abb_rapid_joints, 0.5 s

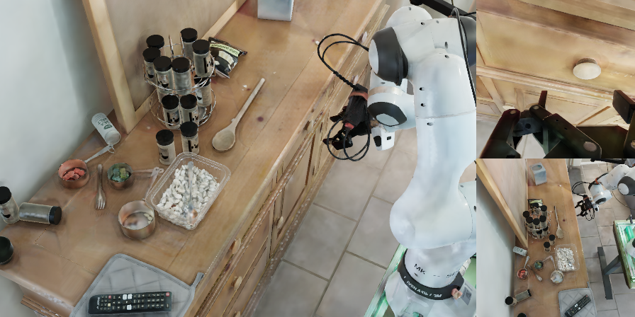R joints -45 42 -11 -120 107 133 14, 421 -422 136, 76 4 -65, 21 -96 19, 80. Camera 20 768 1462, 33 -55 -77, -85 -52 0
MoveAbsJ [-45.3,42.4,-10.8,-119.7,106.8,132.8,13.7], vmax, fine, tool0;
g_MoveTo 80.2;

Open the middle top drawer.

MoveAbsJ [-46.1,53.3,-6.3,-107.0,113.1,132.7,22.1], vmax, fine, tool0;
g_MoveTo 79.8;
